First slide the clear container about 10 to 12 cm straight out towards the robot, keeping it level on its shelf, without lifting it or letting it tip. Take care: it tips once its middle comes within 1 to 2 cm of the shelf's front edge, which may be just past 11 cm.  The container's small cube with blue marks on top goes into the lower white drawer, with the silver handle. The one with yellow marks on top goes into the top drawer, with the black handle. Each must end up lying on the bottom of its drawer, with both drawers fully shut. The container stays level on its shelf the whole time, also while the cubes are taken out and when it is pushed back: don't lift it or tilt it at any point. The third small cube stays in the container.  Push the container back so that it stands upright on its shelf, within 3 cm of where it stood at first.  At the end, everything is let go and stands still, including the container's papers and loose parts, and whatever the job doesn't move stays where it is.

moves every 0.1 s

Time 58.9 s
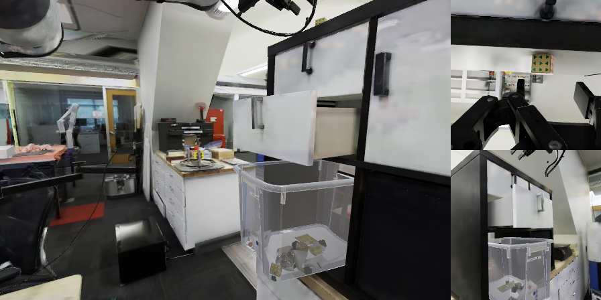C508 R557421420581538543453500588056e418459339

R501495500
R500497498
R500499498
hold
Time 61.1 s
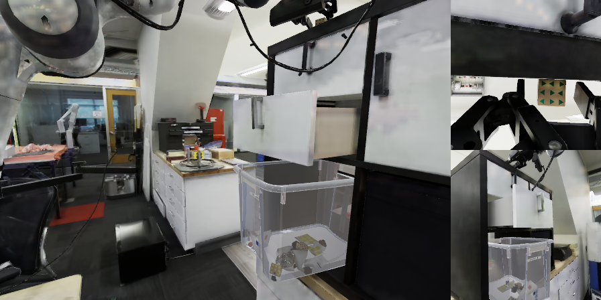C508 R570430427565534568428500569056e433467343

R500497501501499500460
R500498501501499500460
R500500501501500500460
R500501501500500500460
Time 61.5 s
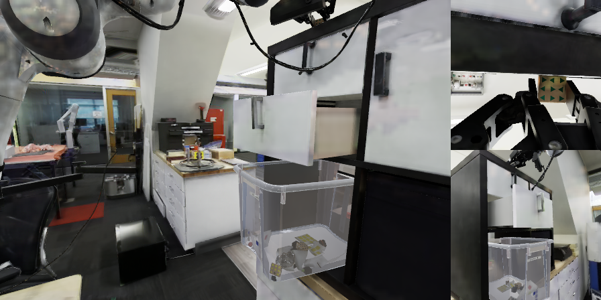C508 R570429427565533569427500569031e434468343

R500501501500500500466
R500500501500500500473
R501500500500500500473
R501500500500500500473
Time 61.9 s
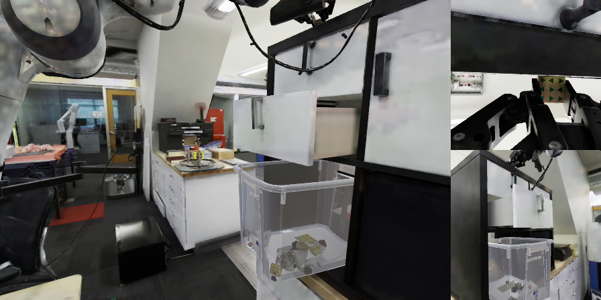C508 R570429427565533569427499569027e434468343

hold
hold
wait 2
R494491497
R489481494499501501490
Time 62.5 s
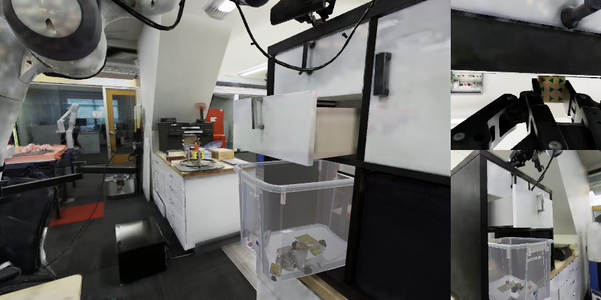C508 R570429427564533569427500568027e434468343

R478481484496503506490
R469486475493507510490
R467492471492508511490
R464500467490510513490
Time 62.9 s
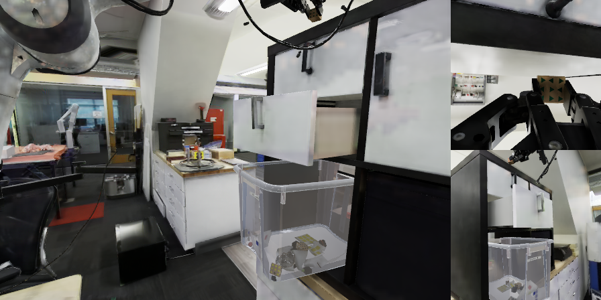C508 R563424423564541565429499570027e431466341

R462510465489511515490
R469514469491511514490
R473524469490511514490
R475533467489512515490
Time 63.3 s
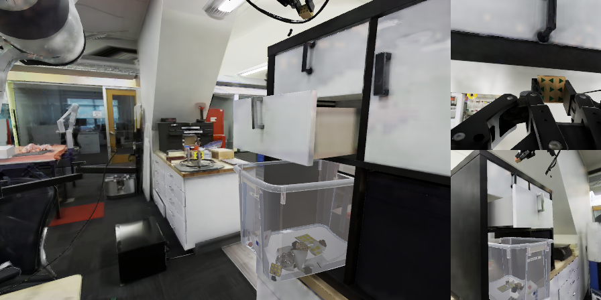C508 R555425416563554556434498575027e426462339

R480532471491510513490
R482536472491510513490
R483541471491511514490
R485540473491510513490
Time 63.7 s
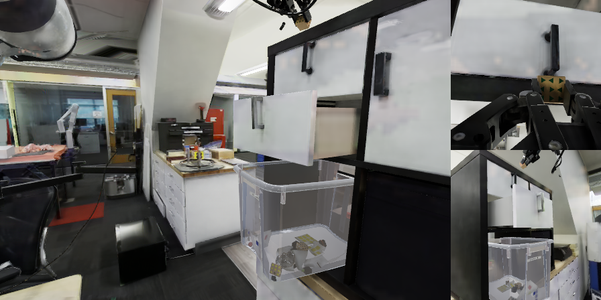C508 R551435410559567545440498580027e423461337

R485542473491510513490
R486544473491510513490
R486544474491510513490
R488546477491509512490
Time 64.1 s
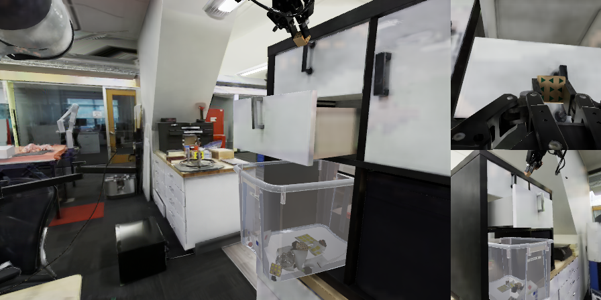C508 R548449403551579534447498585027e422460337

R490547479491508512490
R492546481492507511490
R493534484494506508490
R496530488495505507490
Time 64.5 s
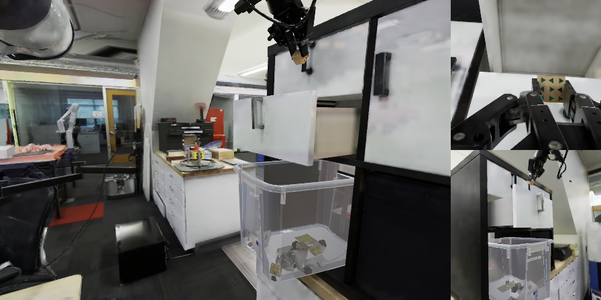C508 R547461400543586526450498587027e422460337

R498526490495504506490
R499525492496504505490
R501522493496504504490
R501519493497504503490
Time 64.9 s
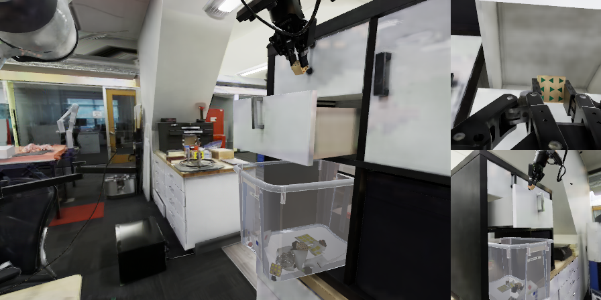C508 R547467399538589523450498587027e424461338

R500516492497504503490
R499514492497503502490
R499512492497503502490
R499512492497503502490
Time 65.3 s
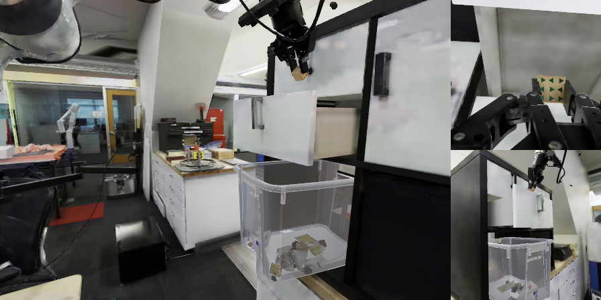C508 R547471399536591522451498587027e425461338

R499512492497503502490
R500509492498503501490
R500506492498503501490
R499504492498503500490
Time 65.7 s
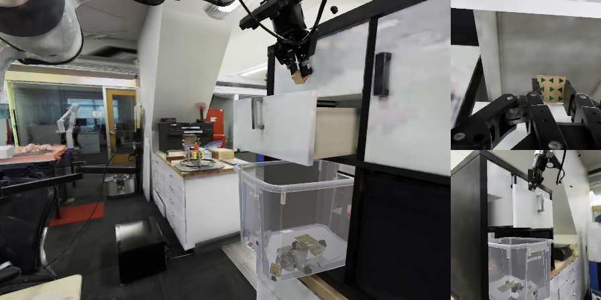C508 R548473399535591521451499587027e425462339

R499503493499503500490
R499502493499503500490
R499502493499503500490
R498502494499503500490
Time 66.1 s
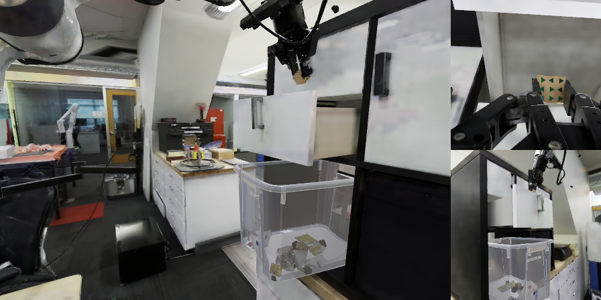C508 R548473398535592520452499588027e425462339

R497502496
R496501499
R496500499
R498499499
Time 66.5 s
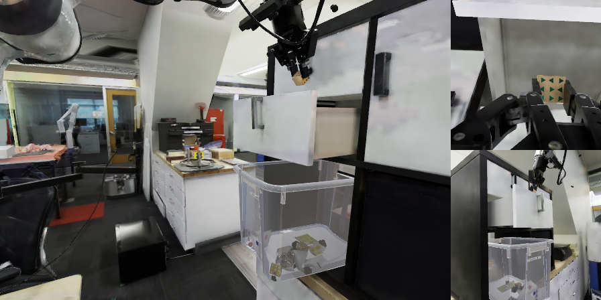C508 R547474397535592519453499588027e424461338

hold
hold
R502499501
R502500502
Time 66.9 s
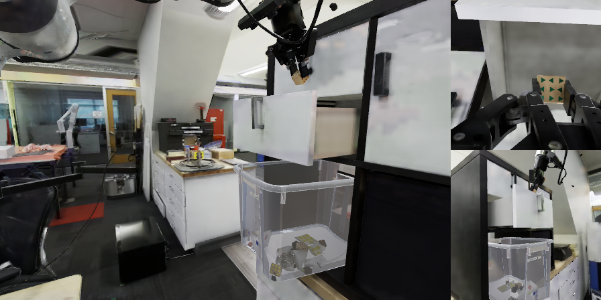C508 R547474397535592519453499589027e424461338

R502500502
R501500501
hold
hold
R502515501498500503490
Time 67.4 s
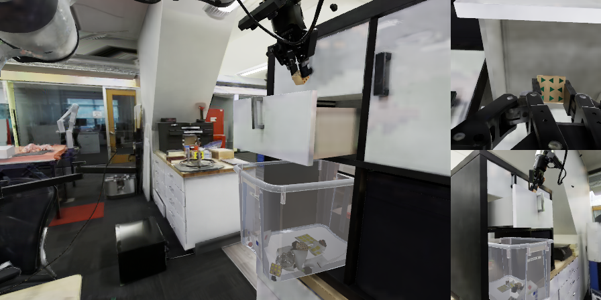C508 R547474397535592519453499589027e424461338

R503530502496499506490
R504543502494499509490
R504536502495499508490
R504538501495499509490
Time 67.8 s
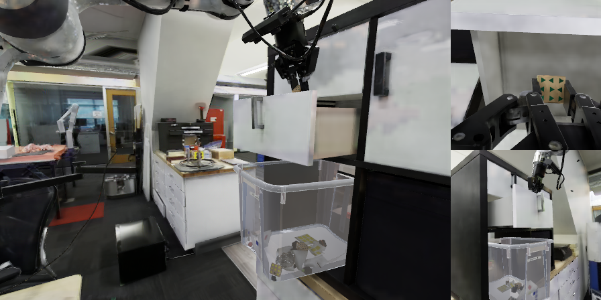C508 R548483398530594516454500589027e426462339

R504539500495499510490
R503543499494499511490
R504532499495499509490
R505533500496499509490
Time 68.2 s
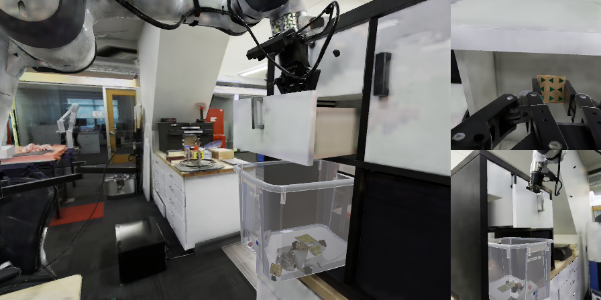C508 R548496398521597510454500589027e430465342

R506533500496499509490
R506533500496499509490
R507530501496499509490
R506526502497499507490
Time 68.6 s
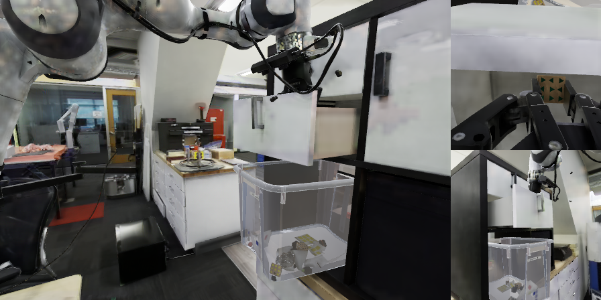C508 R549507398513599505454501589027e434468345

R506520502499499506490
R504515501500499505490
R503509501500499504490
R502507501501498503490
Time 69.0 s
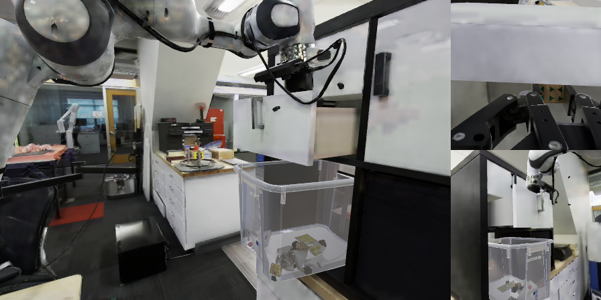C508 R550513398511599503454502589027e436470346

R502507501501498503490
R501508501501498502490
R501510501501498502490
R501511501502498502490
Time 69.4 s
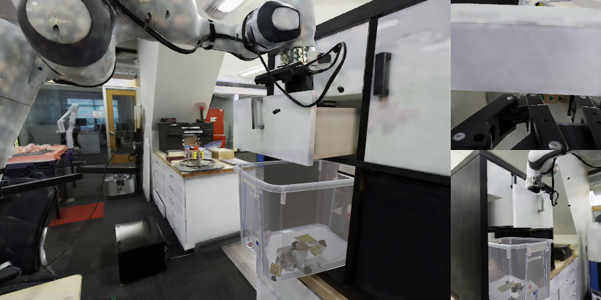C508 R550515398510599503454502589027e436470346

R502509501
R501506502
R501503502
R501501502
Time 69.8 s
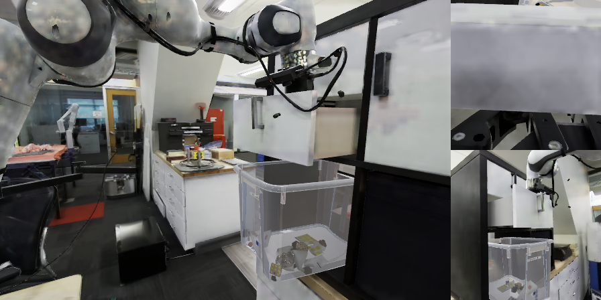C508 R550516398510600503454502589027e436470346

R501500502
R501500502
R501500502
R501500502
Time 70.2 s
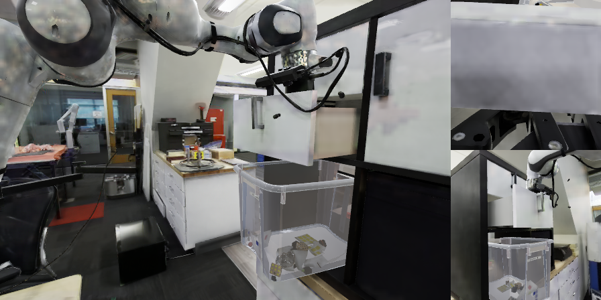C508 R550516398509600504453501588027e436470346

R501500502
R500500502
R500500502
hold
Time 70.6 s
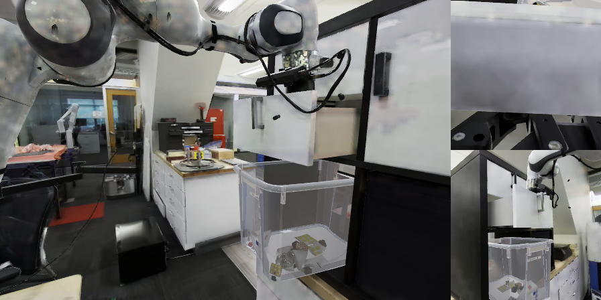C508 R550516398508600505452500588027e436470346

hold
hold
hold
R501500500499501500515
R501500500499501500515
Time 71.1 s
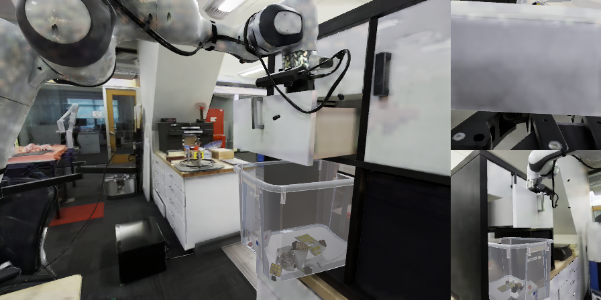C508 R550516398508600505452500588031e436470346

R501500500499501500515
R501499500499501500508
hold
hold
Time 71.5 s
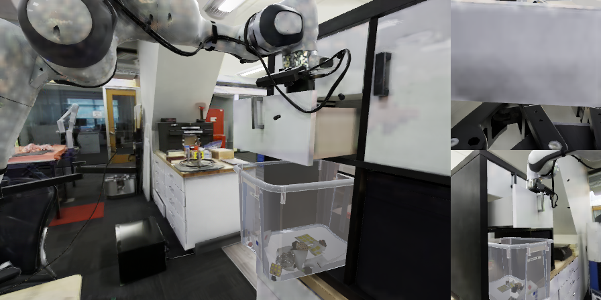C508 R550516399509599505452500588042e437471346

hold
hold
R498500498
R499500498
